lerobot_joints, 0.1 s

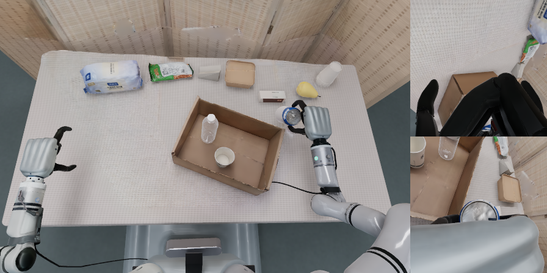R joints 29 -74 14 -85 -64 69 -15, 501 -329 204, 44 50 -74, 88 -10 46, 64, tips -2 93 127, -13 143 143, -18 80 87, -32 84 75, -49 86 65. L joints -12 -53 -6 -113 75 79 15, 358 386 230, 42 -54 -73, 89 10 44, 103, tips 26 68 140, 39 159 143, 31 82 79, 47 86 69, 60 82 57. Camera 148 4 969, 33 -4 -94, 2 -100 4
{"right_j1.pos": 28.6, "right_j2.pos": -73.7, "right_j3.pos": 13.9, "right_j4.pos": -84.8, "right_j5.pos": -63.8, "right_j6.pos": 68.9, "right_j7.pos": -15.1, "right_grip.pos": 63, "right_thumb_x.pos": -1.8, "right_thumb_y.pos": 93.2, "right_thumb_z.pos": 126.9, "right_index_x.pos": -12.5, "right_index_y.pos": 142.6, "right_index_z.pos": 143.4, "right_middle_x.pos": -18.1, "right_middle_y.pos": 80.1, "right_middle_z.pos": 87.1, "right_ring_x.pos": -32.4, "right_ring_y.pos": 84.0, "right_ring_z.pos": 75.3, "right_little_x.pos": -49.1, "right_little_y.pos": 86.1, "right_little_z.pos": 64.9, "left_j1.pos": -12.0, "left_j2.pos": -53.4, "left_j3.pos": -6.1, "left_j4.pos": -113.1, "left_j5.pos": 74.8, "left_j6.pos": 78.6, "left_j7.pos": 15.0, "left_grip.pos": 100, "left_thumb_x.pos": 25.8, "left_thumb_y.pos": 67.9, "left_thumb_z.pos": 139.7, "left_index_x.pos": 38.7, "left_index_y.pos": 158.6, "left_index_z.pos": 142.9, "left_middle_x.pos": 31.1, "left_middle_y.pos": 82.1, "left_middle_z.pos": 78.9, "left_ring_x.pos": 47.2, "left_ring_y.pos": 85.9, "left_ring_z.pos": 68.9, "left_little_x.pos": 59.8, "left_little_y.pos": 81.7, "left_little_z.pos": 57.5}

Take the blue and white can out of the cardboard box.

{"right_j1.pos": 34.4, "right_j2.pos": -69.2, "right_j3.pos": 12.8, "right_j4.pos": -77.0, "right_j5.pos": -58.7, "right_j6.pos": 51.7, "right_j7.pos": -7.3, "right_grip.pos": 37, "right_thumb_x.pos": -1.8, "right_thumb_y.pos": 93.2, "right_thumb_z.pos": 127.0, "right_index_x.pos": -12.5, "right_index_y.pos": 142.5, "right_index_z.pos": 143.4, "right_middle_x.pos": -18.1, "right_middle_y.pos": 80.1, "right_middle_z.pos": 87.1, "right_ring_x.pos": -32.4, "right_ring_y.pos": 84.0, "right_ring_z.pos": 75.3, "right_little_x.pos": -49.1, "right_little_y.pos": 86.1, "right_little_z.pos": 64.9, "left_j1.pos": -12.0, "left_j2.pos": -53.4, "left_j3.pos": -6.1, "left_j4.pos": -113.1, "left_j5.pos": 74.8, "left_j6.pos": 78.6, "left_j7.pos": 15.0, "left_grip.pos": 100, "left_thumb_x.pos": 25.8, "left_thumb_y.pos": 67.9, "left_thumb_z.pos": 139.7, "left_index_x.pos": 38.7, "left_index_y.pos": 158.6, "left_index_z.pos": 142.9, "left_middle_x.pos": 31.1, "left_middle_y.pos": 82.1, "left_middle_z.pos": 78.9, "left_ring_x.pos": 47.2, "left_ring_y.pos": 85.9, "left_ring_z.pos": 68.9, "left_little_x.pos": 59.8, "left_little_y.pos": 81.7, "left_little_z.pos": 57.5}
